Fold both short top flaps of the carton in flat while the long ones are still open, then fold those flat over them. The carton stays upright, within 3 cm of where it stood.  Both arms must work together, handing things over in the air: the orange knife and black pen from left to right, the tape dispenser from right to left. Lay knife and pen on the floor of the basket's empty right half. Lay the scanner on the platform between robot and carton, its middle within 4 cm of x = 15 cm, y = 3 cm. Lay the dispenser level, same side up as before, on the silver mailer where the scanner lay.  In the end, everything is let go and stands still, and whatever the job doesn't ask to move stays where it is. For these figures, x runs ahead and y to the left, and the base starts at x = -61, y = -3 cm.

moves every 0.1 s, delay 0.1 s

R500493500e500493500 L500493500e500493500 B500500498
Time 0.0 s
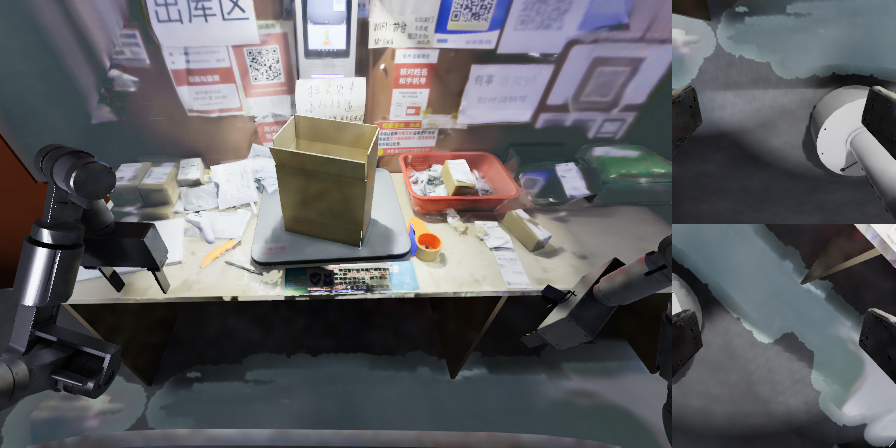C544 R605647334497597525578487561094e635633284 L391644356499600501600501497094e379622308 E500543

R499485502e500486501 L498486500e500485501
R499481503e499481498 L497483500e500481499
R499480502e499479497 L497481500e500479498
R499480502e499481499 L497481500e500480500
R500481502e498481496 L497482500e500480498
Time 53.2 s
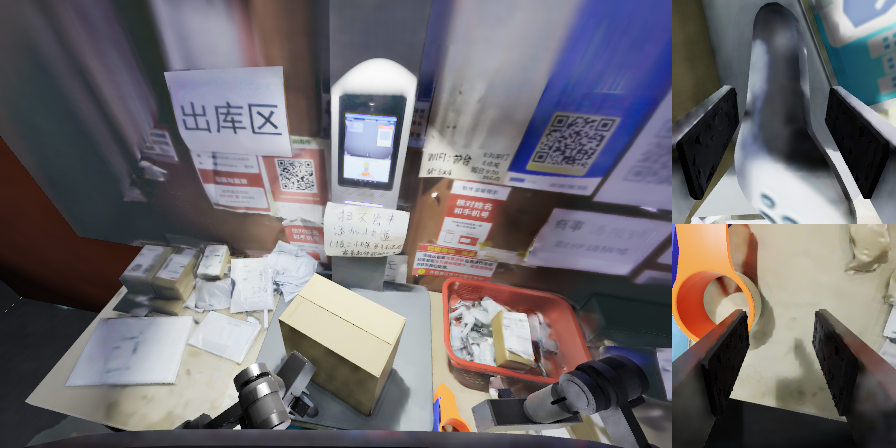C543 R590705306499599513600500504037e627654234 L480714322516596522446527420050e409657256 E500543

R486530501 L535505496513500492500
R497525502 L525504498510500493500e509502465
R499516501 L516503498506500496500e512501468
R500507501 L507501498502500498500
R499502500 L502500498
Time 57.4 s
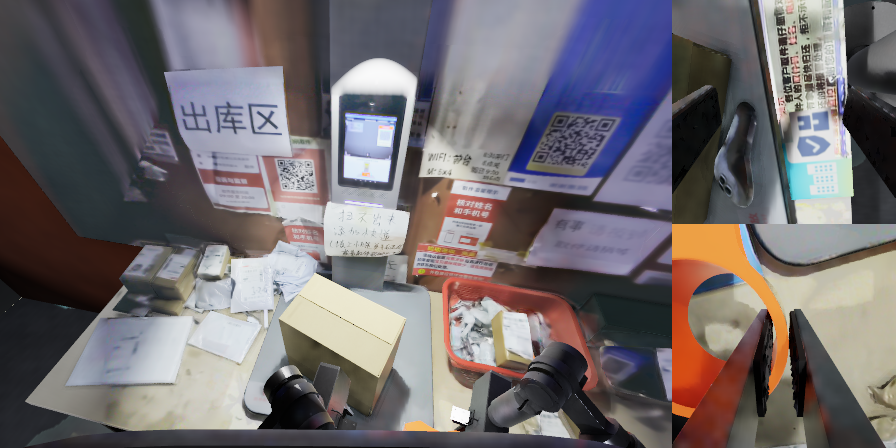C543 R565707301488599504535501594009e632652251 L509696299531595501472510404071e438652244 E500543

R441495489500481500493 L525485482490496497500
R456496492500486500493 L519489488493497497500
R471497495500491500493 L513492492496499498500e499499512
R488499498500496500493 L506496496e497500509
R495499499
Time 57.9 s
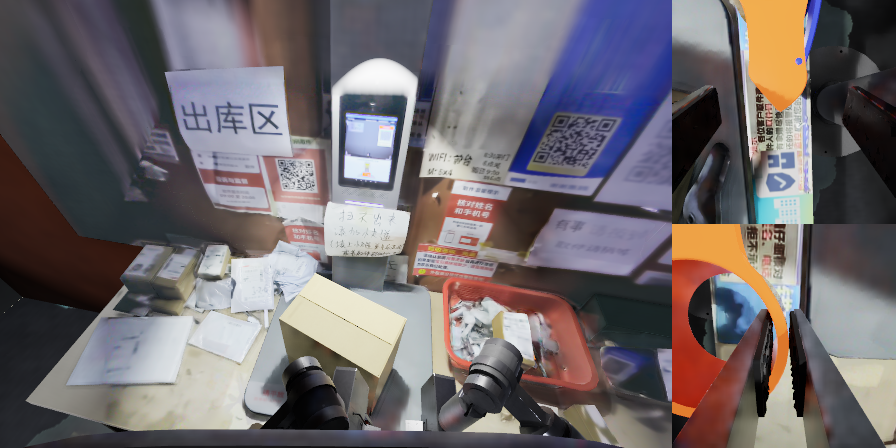C543 R546706298487599501515501599009e618654259 L517692293535593491476500403071e441650249 E500543

hold
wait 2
L502506499
L505511499
L508518498
L510524498e488503509
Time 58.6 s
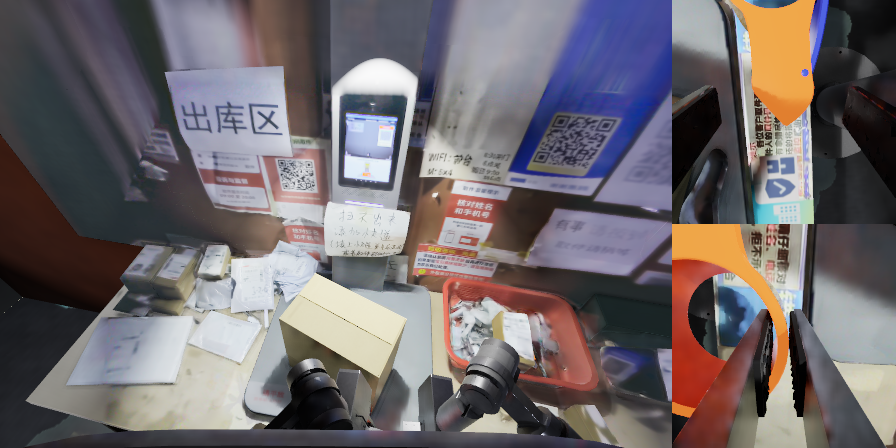C543 R546706297487599501514501599009e618654259 L520696292535593491476500403071e439651250 E500543

L509524498e487503511
L507521499
L505515499
L504510499
L502504500500500499460
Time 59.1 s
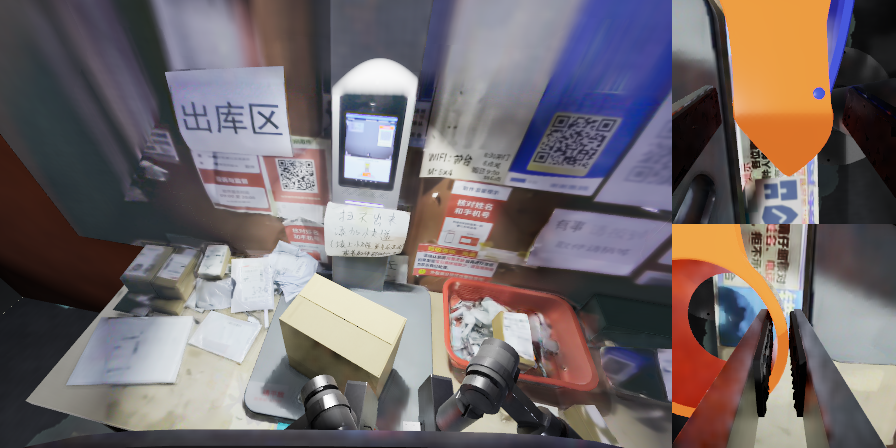C543 R546706297487599501514501599009e618654259 L523705292534594491476500403071e437652252 E500543

L501501500499500499460
L500500500500500500460
L500500500500500500460
L500500500500500500460
L500500500500500500460
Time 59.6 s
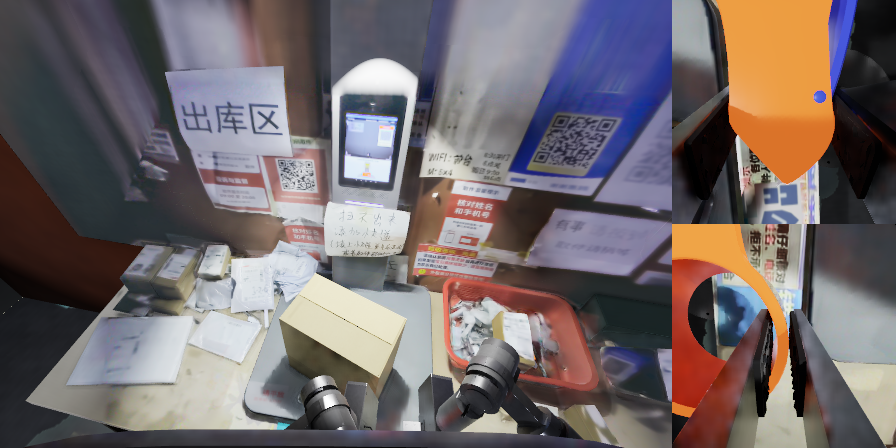C543 R546706297487599501514501599009e618654259 L523706292535593491476499403046e436652252 E500543

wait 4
R500500500500500500527
R500500501500500500527
R500500501500500500514
hold
hold
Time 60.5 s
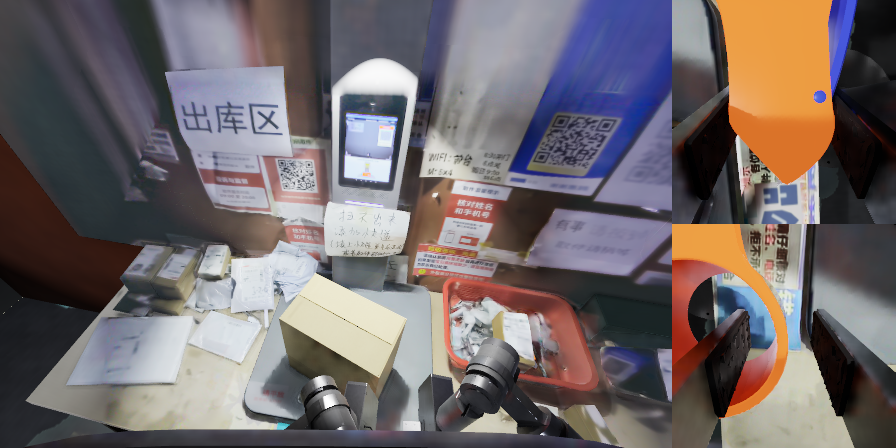C543 R546706298487599501514501599035e618654260 L523706292535593491476499403046e436652252 E500543

hold
R501493500
R502486500
R510478501500500500508
R516474502500500500508
R529483505500500500524 L491497502
R539492507500500500522 L482494504
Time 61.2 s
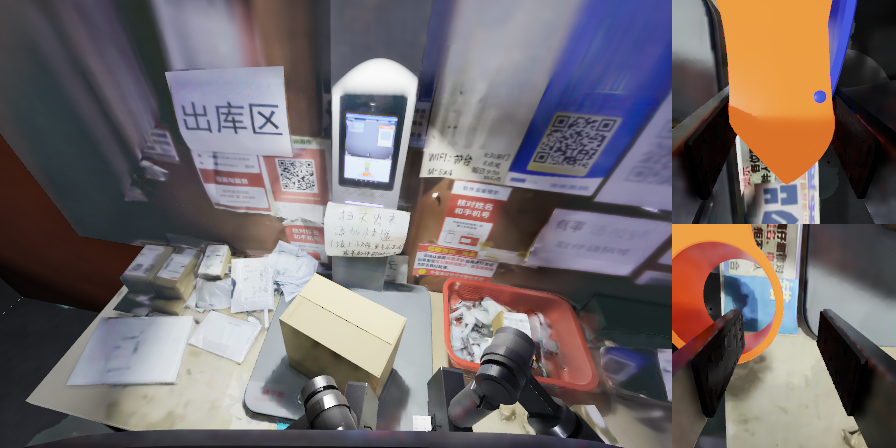C543 R552696298486599501513501599057e622652262 L522705292535593491476500403046e433652253 E500543

R544498508500501500528 L463493510e472507508
R543500508500501500522 L449492516e461509511
R532501505500501499515 L440497522
R521501503500500499508 L438500524500499501490
R509500502 L437502528
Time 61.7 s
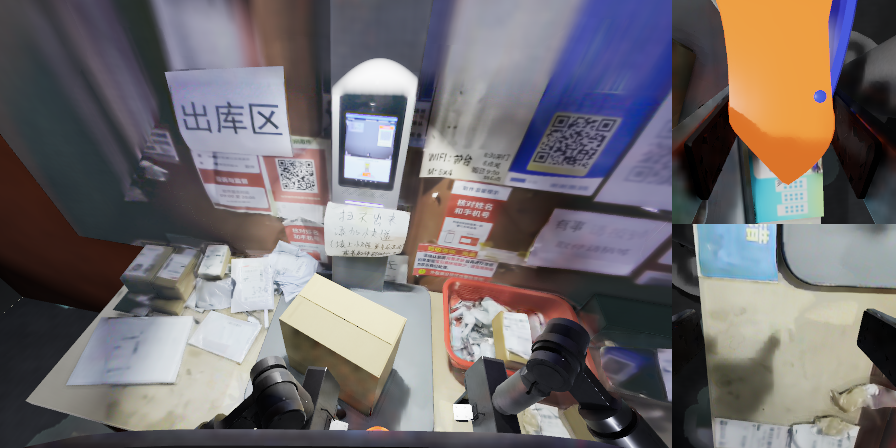C543 R570696302487599501514501599093e636649259 L500703299535593491477499403046e419655256 E500543

R504500500 L439502530500498500490
Re497502495 L440502532
Re497502495 L440502533500498501490e451495519
L440502534e451492520
L440502534501499500490
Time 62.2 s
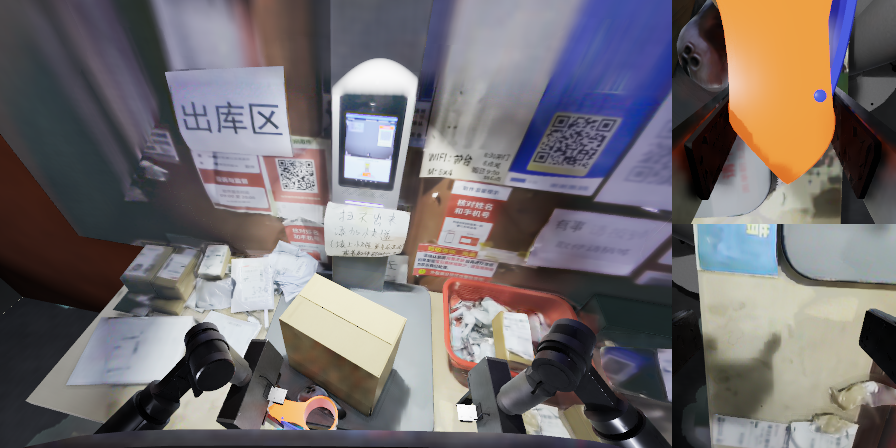C543 R571696302487599501514501599094e637649258 L468705315534594491479499402046e396655263 E500543

L440502534501498500490
L440502534
L441501534500498500490
L441501535
L442501536500498501490
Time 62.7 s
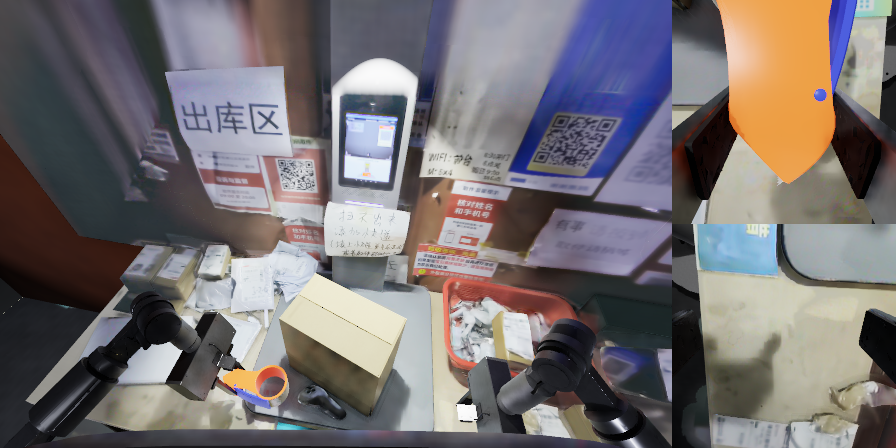C543 R571696302487599501514501599094e637649258 L434706335535594493481500402046e374648272 E500543

L442501537
L443501538
L443501538500498500490
L448501539
L452502539501498500490
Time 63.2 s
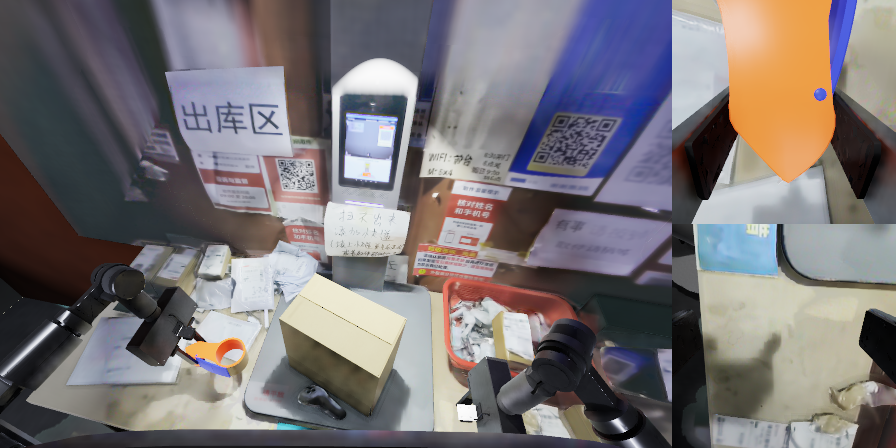C543 R571696302487599501514501599094e636649258 L404708354534594493484499401045e363637284 E500543

L468506541
Re496502496 L482510543
Re496502496 L494512541
L499514538
L501515527
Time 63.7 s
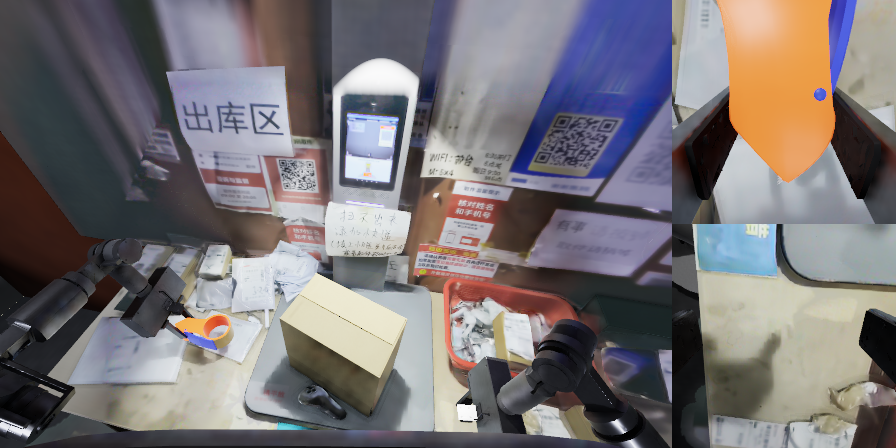C543 R572696302487599501514500599094e636649257 L393714372533594495485500401045e364627299 E500543

L502515517
L502516509
L502515505
L502511502
L501507502
